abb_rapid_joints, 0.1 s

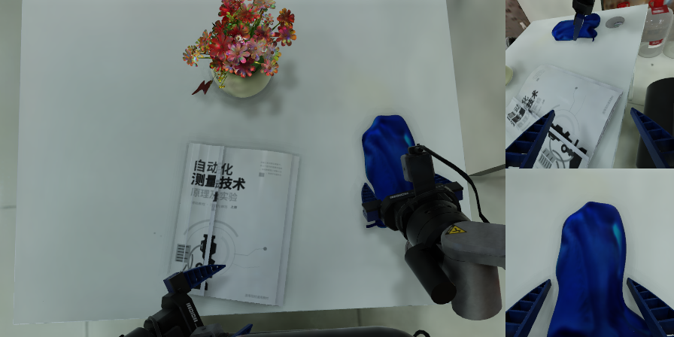R joints -34 -71 83 -117 6 46 3, 325 -259 13, 57 9 -82, 17 -99 0, 101. L joints 41 32 -25 -128 -115 -31 4, 144 44 78, 43 -72 -54, -90 -35 -25, 102. Camera 171 6 1043, 19 -1 -98, -6 -100 0
T_ROB_R: MoveAbsJ [-34.2,-71.0,83.2,-116.7,6.0,45.6,3.1], vmax, fine, tool0;
T_ROB_R: g_MoveTo 100.8;
T_ROB_L: MoveAbsJ [41.3,32.4,-24.8,-128.0,-115.3,-31.1,3.5], vmax, fine, tool0;
T_ROB_L: g_MoveTo 102.2;

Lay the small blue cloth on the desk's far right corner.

T_ROB_R: g_MoveTo 61.4;
